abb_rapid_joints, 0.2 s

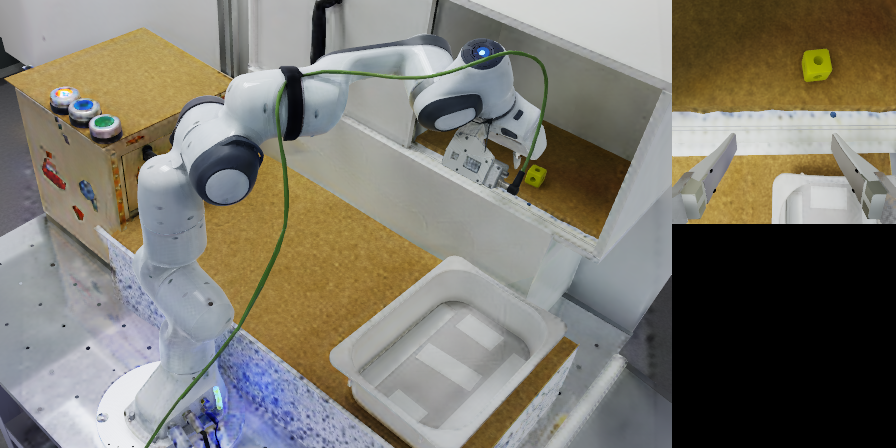R joints -8 0 -23 -96 17 120 9, 591 -296 347, 50 0 -87, 0 -100 1, 78. Camera -556 -818 1198, 58 47 -66, 67 -74 6
MoveAbsJ [-7.6,-0.3,-23.1,-96.0,16.9,120.5,8.5], vmax, fine, tool0;
g_MoveTo 78.3;

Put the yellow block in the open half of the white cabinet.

MoveAbsJ [-7.2,-1.2,-23.5,-97.4,16.7,121.1,8.5], vmax, fine, tool0;
g_MoveTo 79.4;
